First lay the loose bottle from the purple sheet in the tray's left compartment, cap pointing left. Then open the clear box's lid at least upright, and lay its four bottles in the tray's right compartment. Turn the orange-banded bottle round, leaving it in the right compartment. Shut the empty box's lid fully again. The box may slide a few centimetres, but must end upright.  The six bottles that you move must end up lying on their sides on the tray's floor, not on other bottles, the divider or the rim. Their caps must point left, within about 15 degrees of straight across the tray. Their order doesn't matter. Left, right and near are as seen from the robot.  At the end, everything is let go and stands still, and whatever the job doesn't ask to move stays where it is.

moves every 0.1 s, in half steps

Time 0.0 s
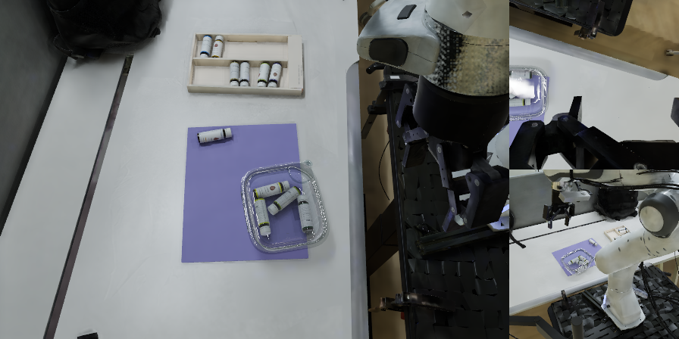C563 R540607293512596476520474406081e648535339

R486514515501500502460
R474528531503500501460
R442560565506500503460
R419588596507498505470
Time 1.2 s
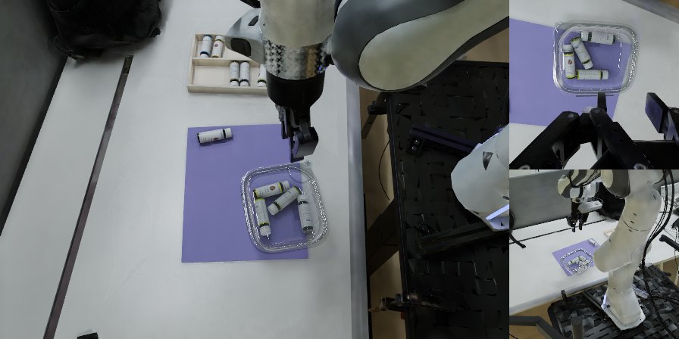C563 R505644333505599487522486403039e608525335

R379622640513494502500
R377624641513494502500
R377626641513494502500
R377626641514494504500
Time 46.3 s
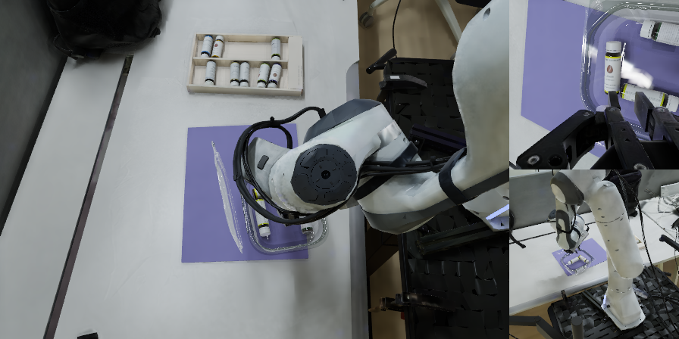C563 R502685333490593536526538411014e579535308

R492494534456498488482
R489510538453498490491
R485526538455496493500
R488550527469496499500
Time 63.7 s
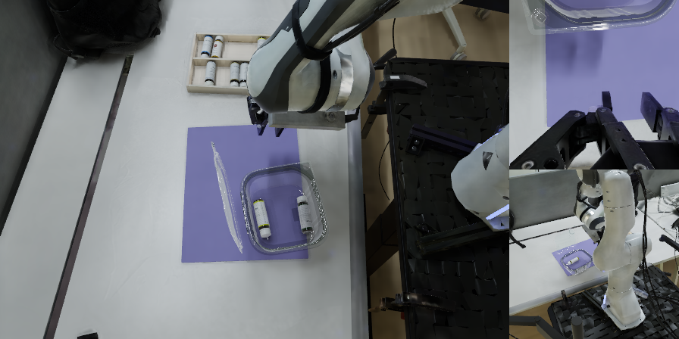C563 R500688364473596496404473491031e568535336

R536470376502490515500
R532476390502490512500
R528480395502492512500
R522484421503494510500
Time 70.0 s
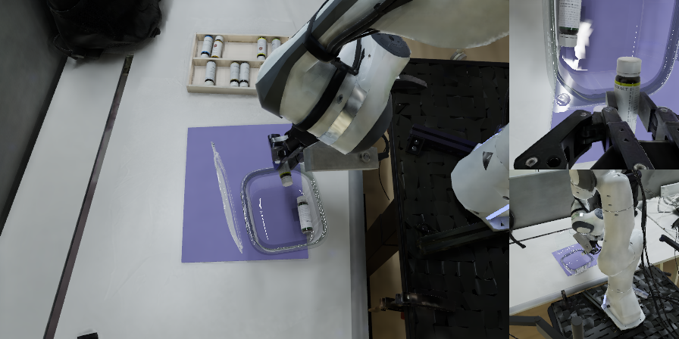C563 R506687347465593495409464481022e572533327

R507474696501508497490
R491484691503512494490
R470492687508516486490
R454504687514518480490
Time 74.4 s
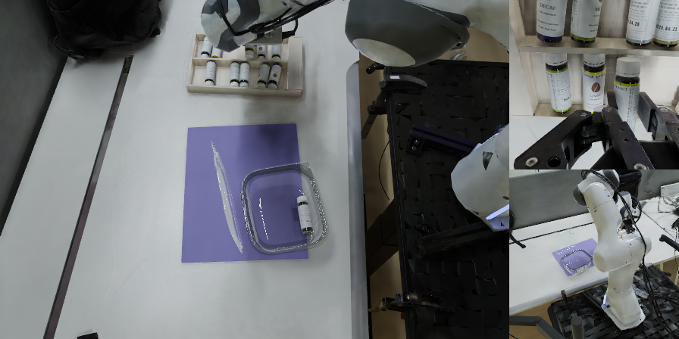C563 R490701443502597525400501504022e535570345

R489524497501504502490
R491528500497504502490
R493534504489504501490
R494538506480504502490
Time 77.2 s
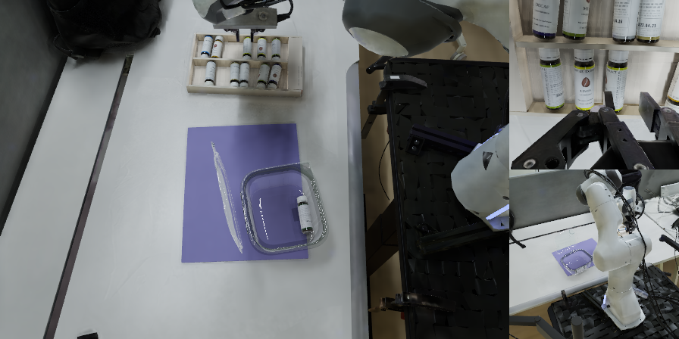C563 R487696441503599512400503503027e536569346

R557440296489496476500
R566458276490494474500
R574464274490494474500
R578464281490494474500e582402410
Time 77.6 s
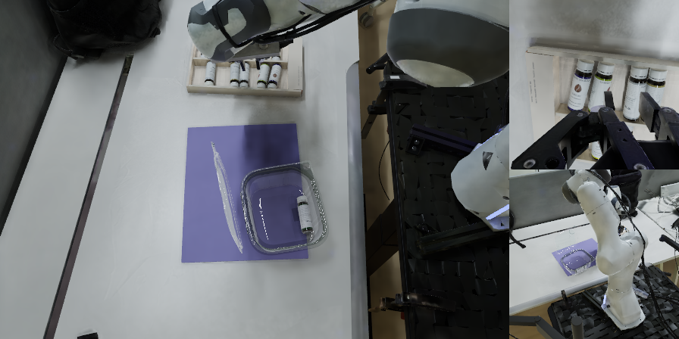C563 R492692411515598509401515499027e541559328

R579462287490494474500
R577460291488494475500
R573460293487496477500
R573460296488496479500
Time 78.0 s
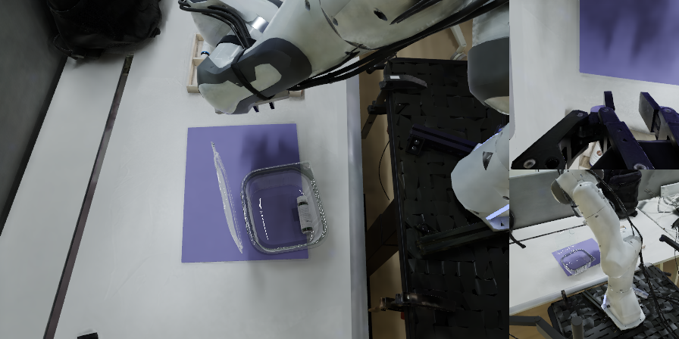C563 R499689381528596507404528494027e550551315

R572464298490498483500
R570468299493498488500
R567474310493500492500e599424504
R567476322495502496500e594428516
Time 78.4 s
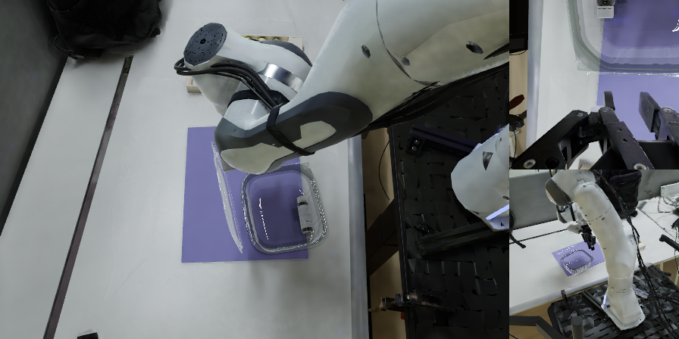C563 R506688352534594506406534492027e561545307

R559478349495502498500
R552478372494502501500
R539480407494502501500
R531482432
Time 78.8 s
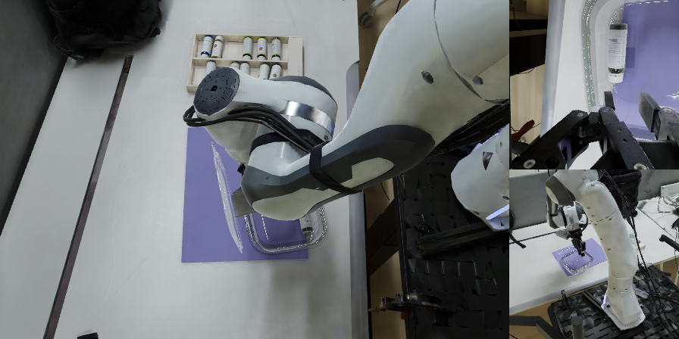C563 R511687334535593505407535491027e568541305

R522484462
R519486480
R515486489
R514486492
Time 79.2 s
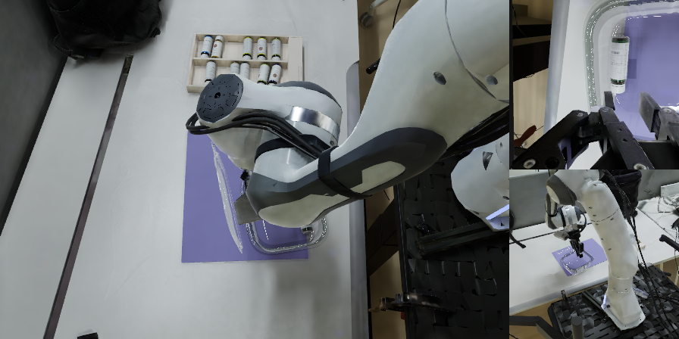C563 R512687331535593504407536492027e570540306

R513486490
R511486491
R508488491
R503488489
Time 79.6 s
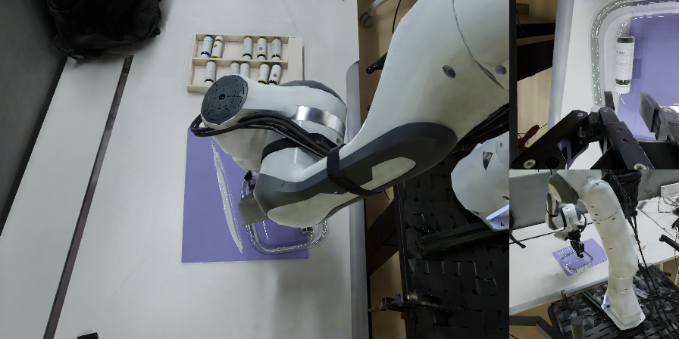C563 R514686331535593505407536492027e571538307

R500490491
R498494497
R496498500
R498502504
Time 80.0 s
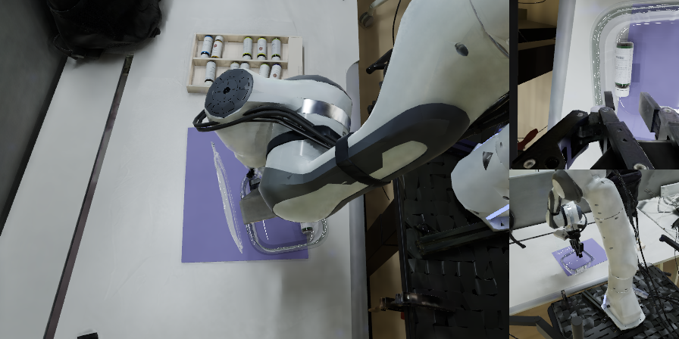C563 R514685330534594502406534492027e573536310

R498504504
R499504503
R499504503
R499504503
R498504504
R498504504
R498504504
R498504504
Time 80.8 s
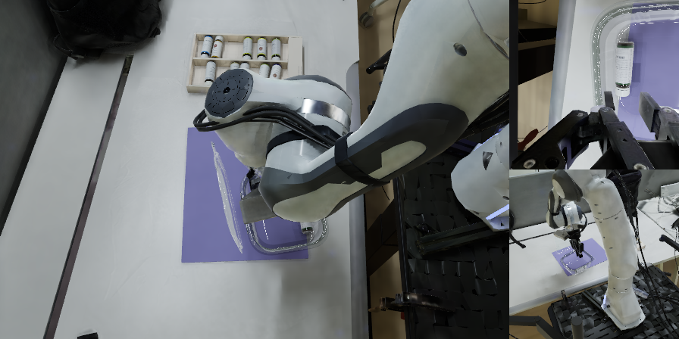C563 R514685330534594503406534492027e572537310

R497502502
R496500500
R495500498
R496498498
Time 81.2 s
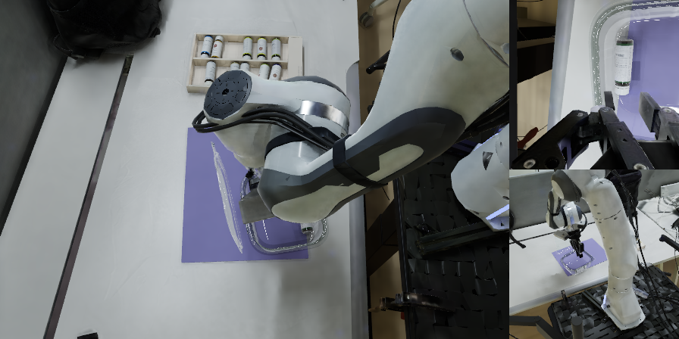C563 R514685330534594503406534492027e572537310

hold
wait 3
R505520493
R508540486500498500500
R511566480500496500500
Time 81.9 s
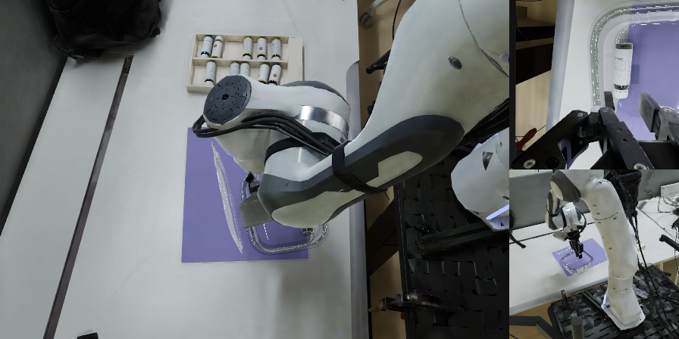C563 R514687329534594504407535490027e571538308

R511588480500494500500
R516592491
R517588502
R514570508
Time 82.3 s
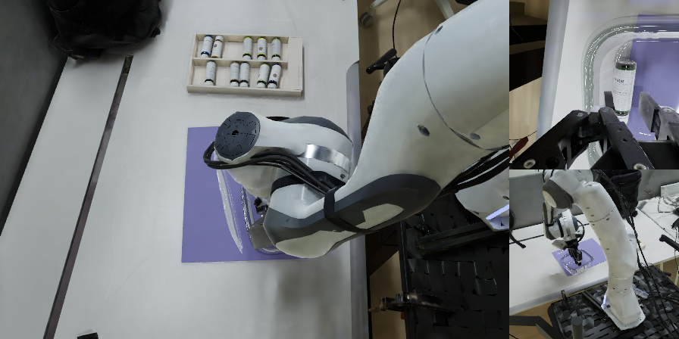C563 R517699326535594506407535488027e566544301

R508554509
R504540507
R502534503495504503500
R502530503495504503500
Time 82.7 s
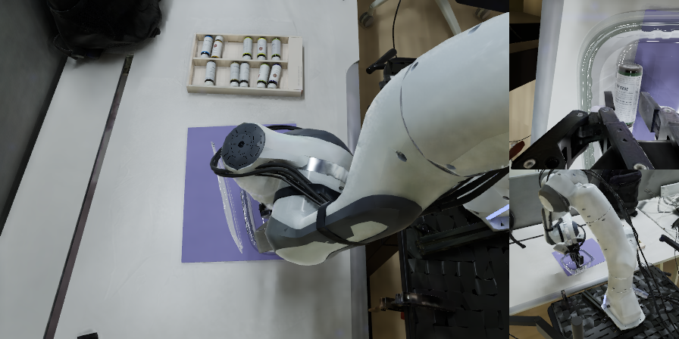C563 R519705327535593506407536487027e562548299

R502528503497504502500
R501520502
R499514503
R498510501
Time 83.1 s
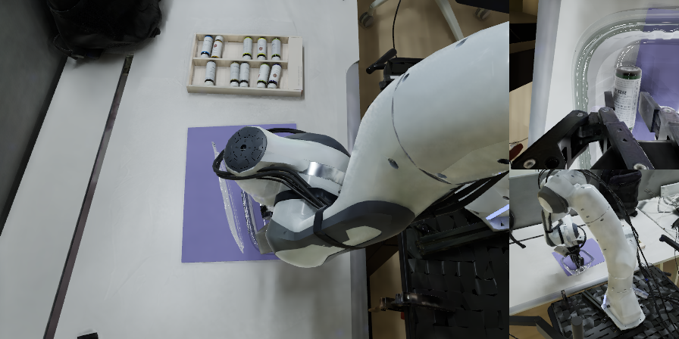C563 R519707327535593507407536488027e561550298

R497508502497504502500
R497506502495504503500
R497506502495504503500
R498504501
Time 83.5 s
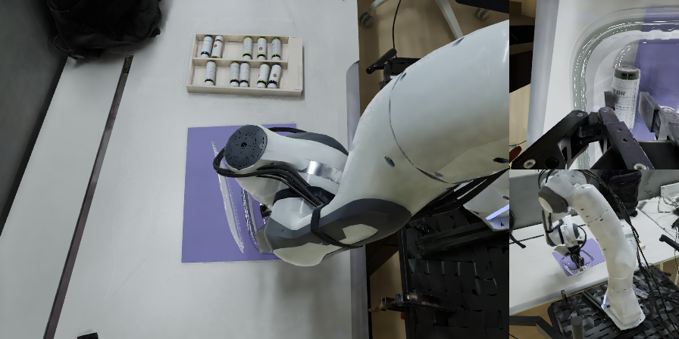C563 R519708327535594505407535488027e560550299

R498504501
hold
hold
hold
R500504500501502502472
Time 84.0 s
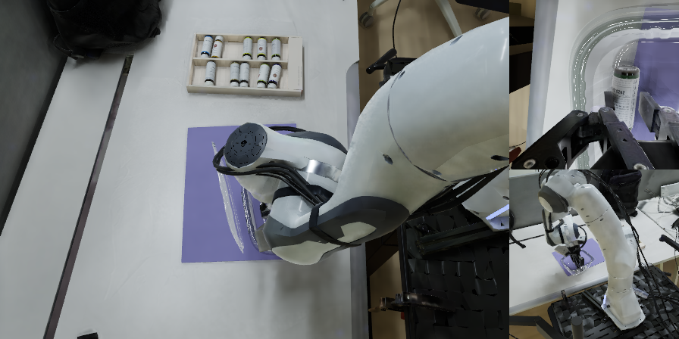C563 R519708327535594505407535488026e560550299

R500504500501502502473
R500504500501502502475
R500502500501502502478
R500502500501502502478
R500502500501502502478
R500498500
R498494501
R497486499
R496478500
R490444499
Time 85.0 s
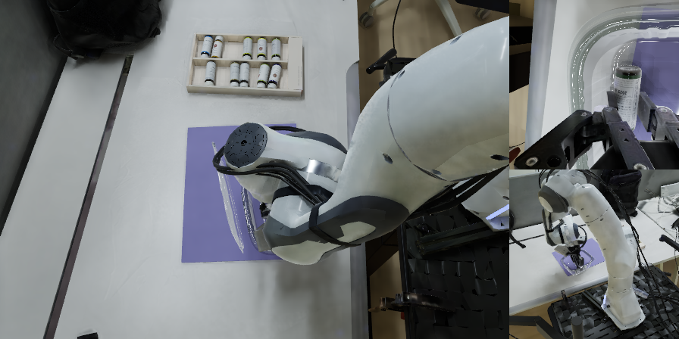C563 R518707327534594505407534488022e561549299

R483412498
R480374502500498500490
R483350498496494498490
R481370543486462499490
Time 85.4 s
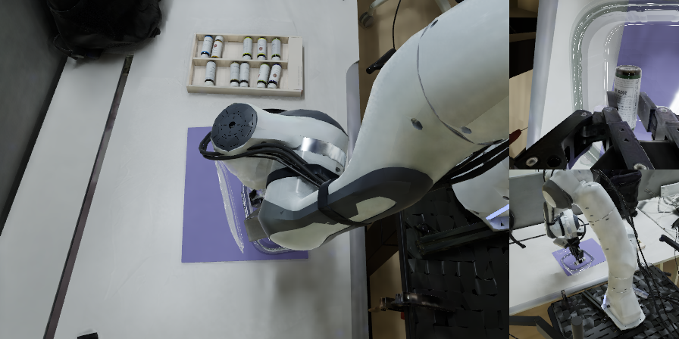C563 R512694330532595507407532484022e566543303

R477400589477432499490
R476442640471402498490
R478472664473390497490
R484486631480414497490
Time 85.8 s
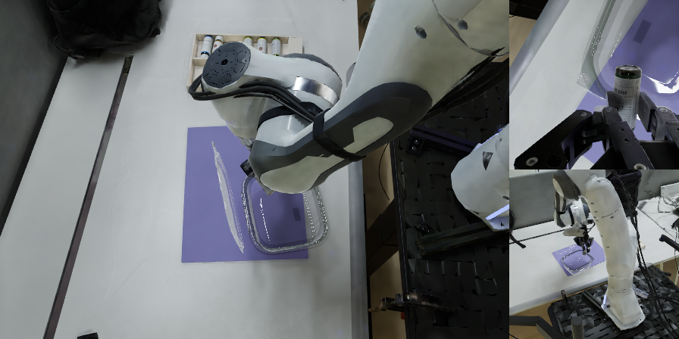C563 R507686348527596508423527443022e567538314

R475496631483406498490
R466500630483396498490
R468502601488414500490
R464504626489408497490
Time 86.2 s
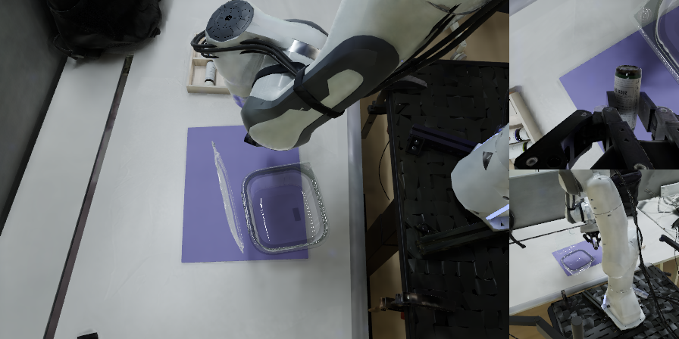C563 R503687366522597509456519412022e563539322

R458506641491396496490
R466506614493416495490
R462508632494408494490e459524562
R457510646495394491490
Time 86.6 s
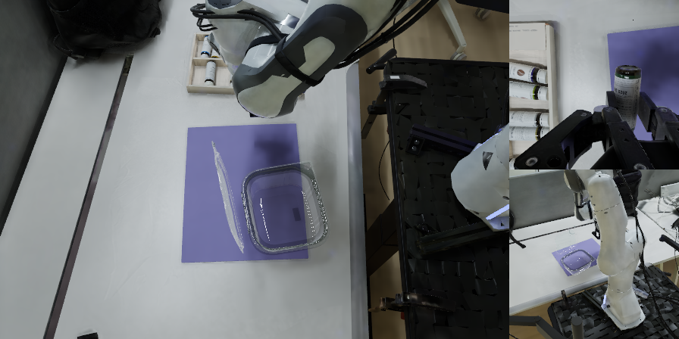C563 R498688385517598513500513401022e557542330

R449510669494376490490
R447512686496370489490
R444514693497366486490
R443516691500364484490
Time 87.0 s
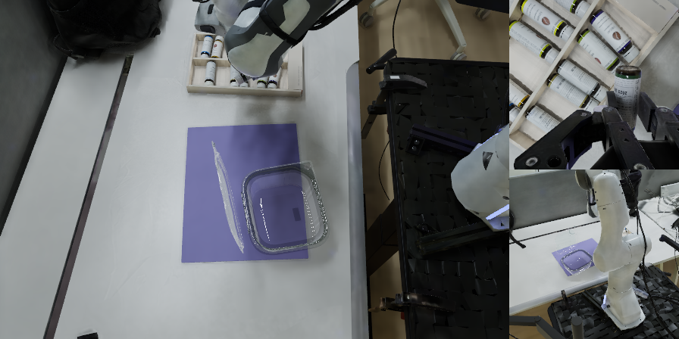C563 R491689412510598518560509420022e552547344

R442518678502370483490
R442520666504376482490
R448518640505394484490
R452518619506410485490
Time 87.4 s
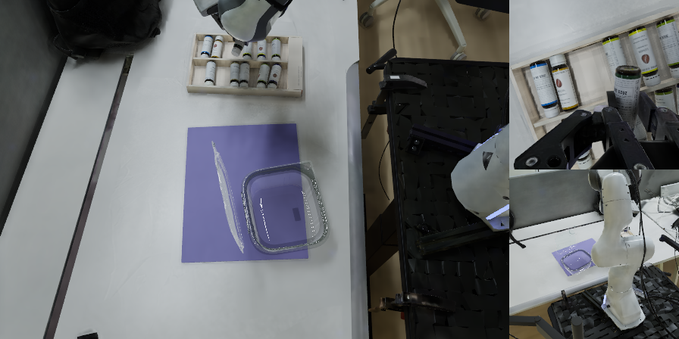C563 R485690437503597523594505467022e550555360

R460516584506432487490
R469514559506448490490
R476510530504468491490
R484508512503480494490
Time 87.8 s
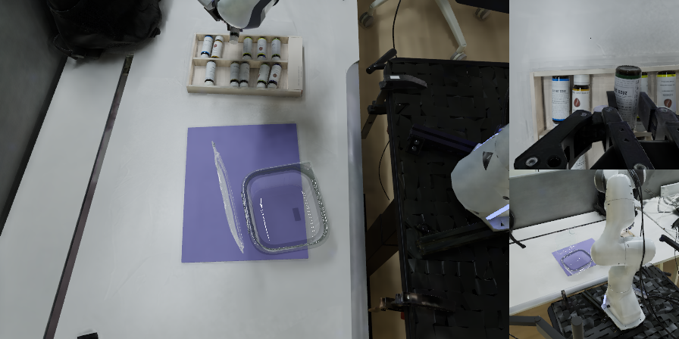C563 R481692447500597525599502490022e549559366

R489506501503488494490
R496504498503492494490
R501504497503494494490
R501504497502494495490
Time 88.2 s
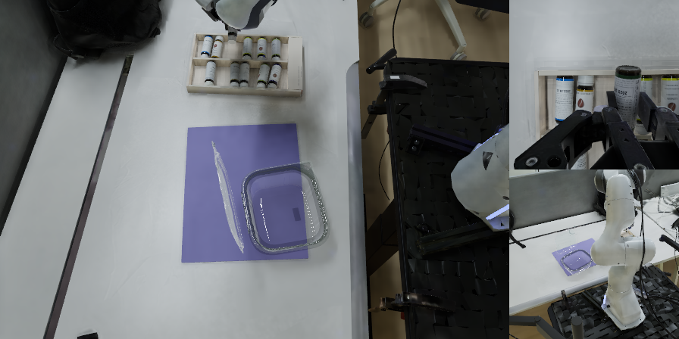C563 R480692447500597525600502493022e549560367

R502504496502496495490
R501504497
hold
hold
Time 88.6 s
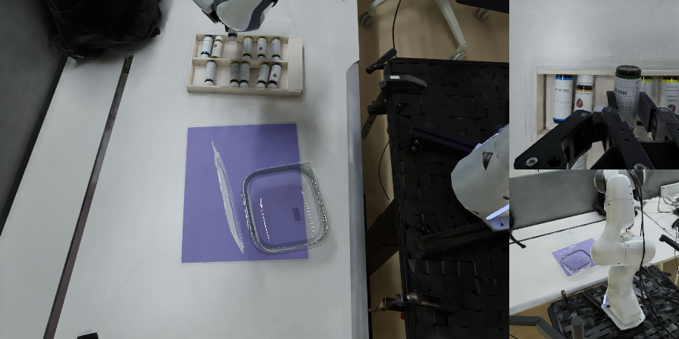C563 R480692447501597526600500495022e548560367

hold
R501498497
hold
hold
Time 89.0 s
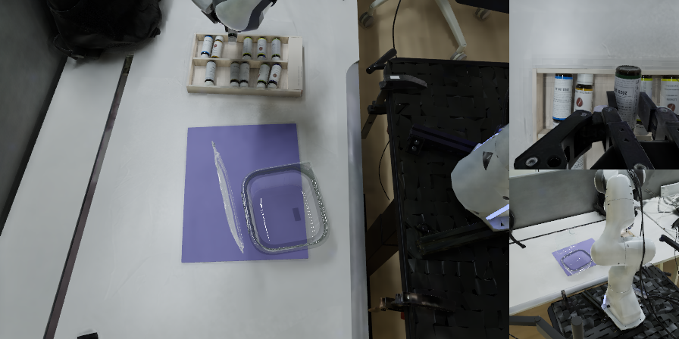C563 R480692447502597526600500495022e548561367

hold
hold
hold
R503498501
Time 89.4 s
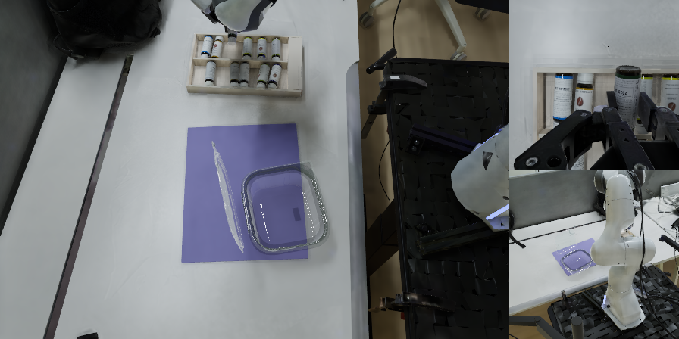C563 R480692446502597526600500495022e548561367

R503498501
hold
hold
hold
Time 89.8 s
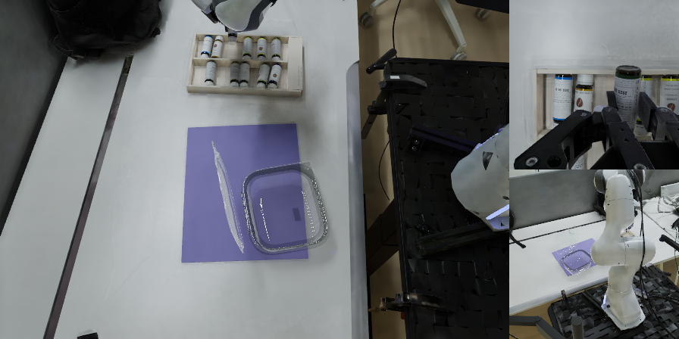C563 R480692447502597526600499495022e548561367

hold
R503516498
R502534496
R504552495
R502564495
R495560498
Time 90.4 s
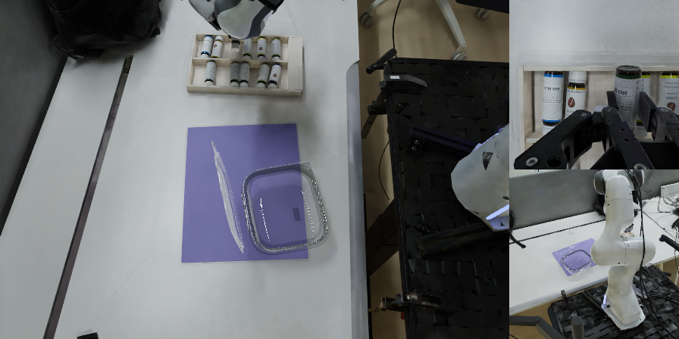C563 R482698445504597525600497494022e547563367

R489550501
R486532499501500506490
R483520494499500507490
R482514489499500507490
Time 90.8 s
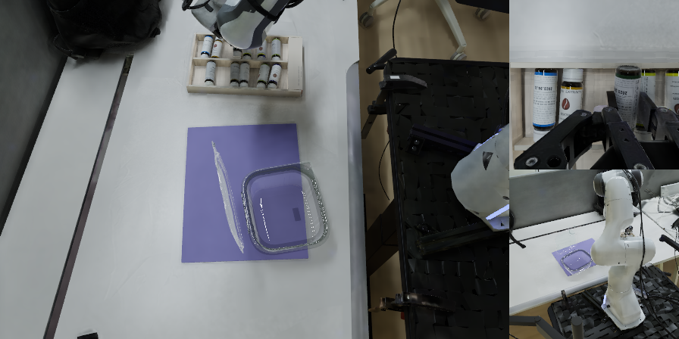C563 R482703445505597525600497494022e545566368

R482512485497500506490
R484518488491500508490
R486524492486500508490
R487528498477500508490
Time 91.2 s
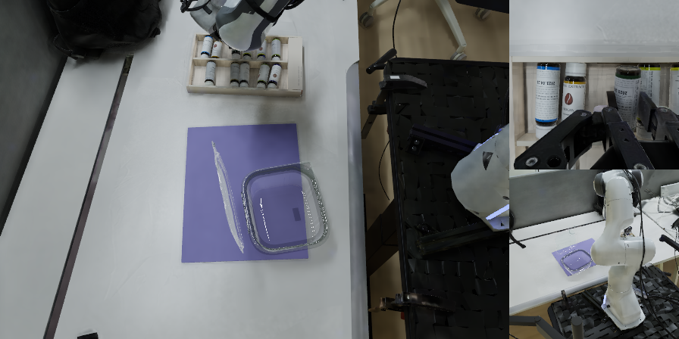C563 R482704443504597523600498494022e545566369

R489532501470500508490
R488530500470500508490
R487524501474498508490
R486518499481498506490
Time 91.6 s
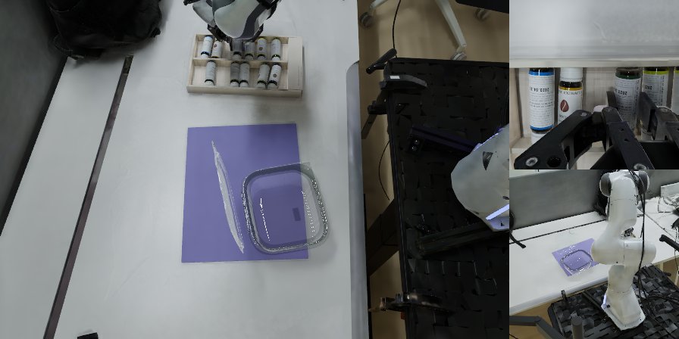C563 R482707444503599513600498493022e548568375

R484514495487498505490
R483510494490498506490
R483508494492498507490
R485508494492498507490
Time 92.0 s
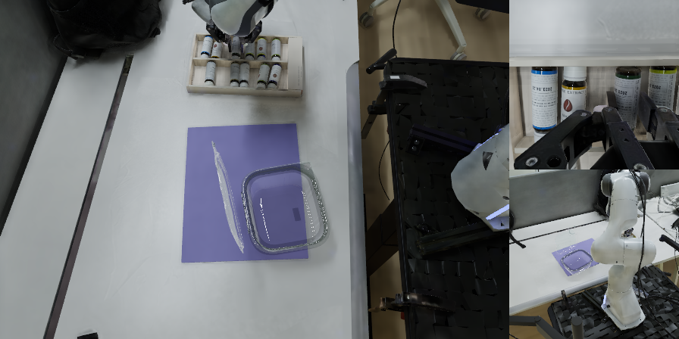C563 R481708444503599510600498494022e548569376

R490506499494498506490
R496504500
R496504500
R496504500
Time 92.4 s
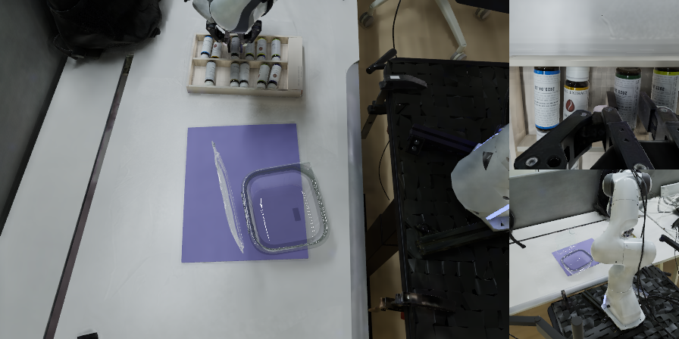C563 R481708444501600508600500494022e549570377

R497502499
R497502499
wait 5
R497502499502500499514
R497502499502500499506
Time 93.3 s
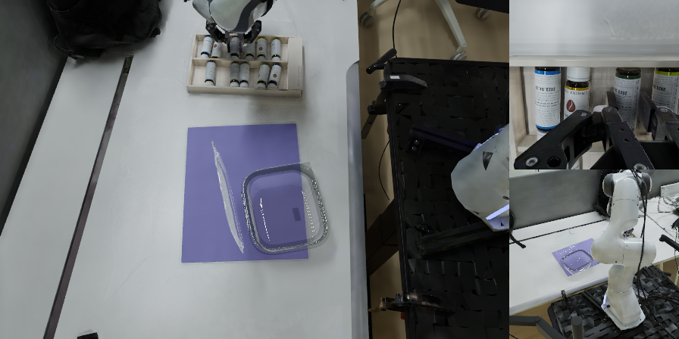C563 R480708444501600507600500494025e549570378

R497482499502500499506
R500462500
R504436502
R510414501
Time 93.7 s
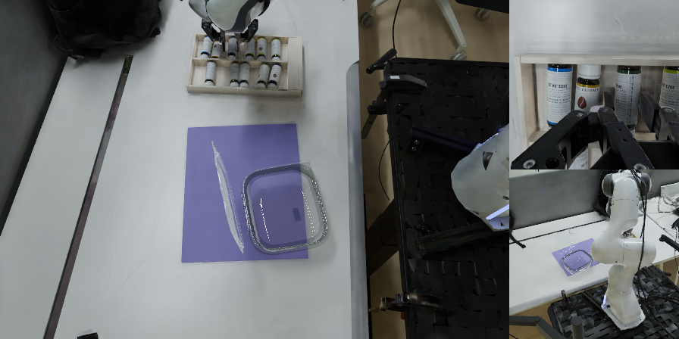C563 R478706444499600508600501495028e548570377

R496416498496506498500
R484424493491508496500
R471448489486512496500
R458470487485512497500
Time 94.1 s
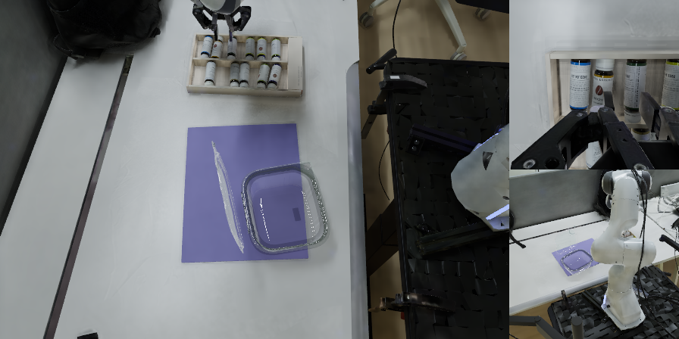C563 R473697443499600505600502493028e549567376

R466500492487510498500
R477524499491508496500
R491538505494506497500
R502538508495506496500
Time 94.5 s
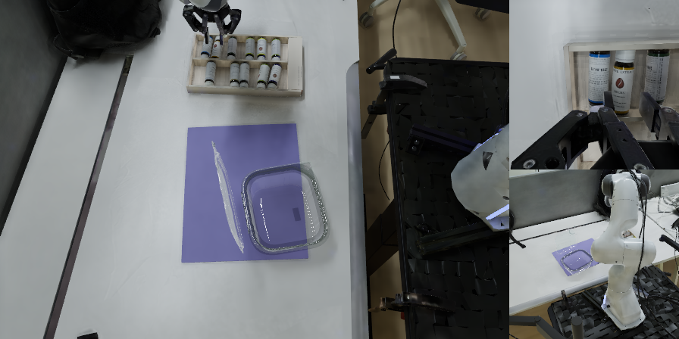C563 R468700442499600501600502490028e547572377

R507524508498504497500
R508506507
R508494507
R508488507
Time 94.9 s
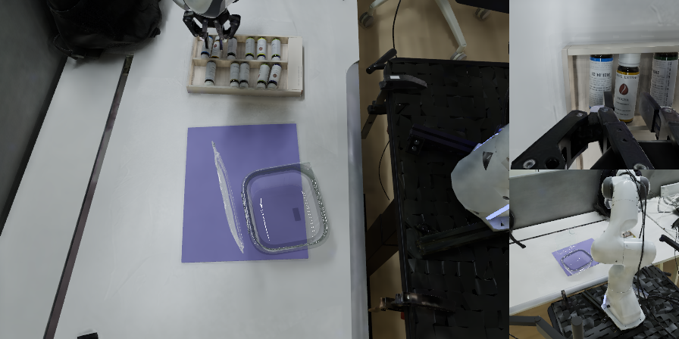C563 R467703442499600501599501490028e546575378

R510488506
R512490505
R514492504
R513492502
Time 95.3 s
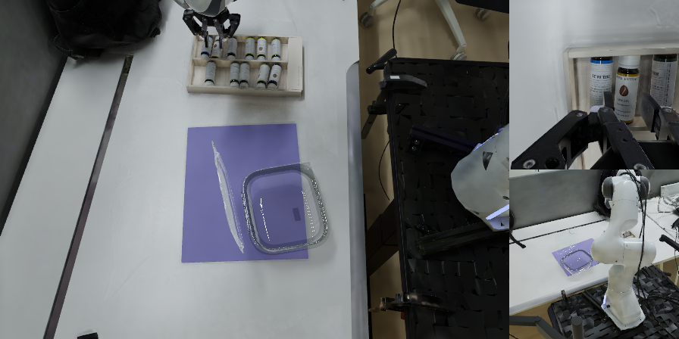C563 R468703443499600501599501489028e546575378

R512492500
R509492500
R505492497
R503494498
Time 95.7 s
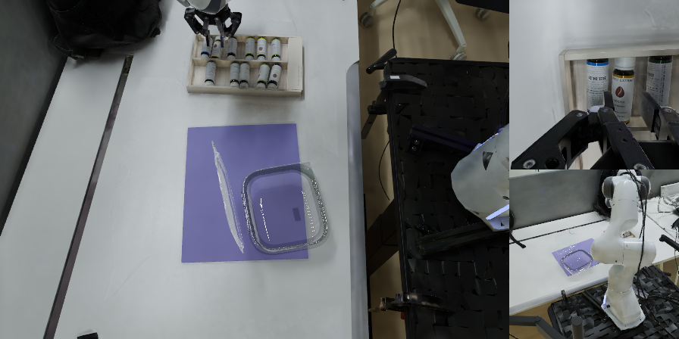C563 R468702443500600500599501488028e547574378

R503496498
R503498498
R503500498
R505502497
R503502498
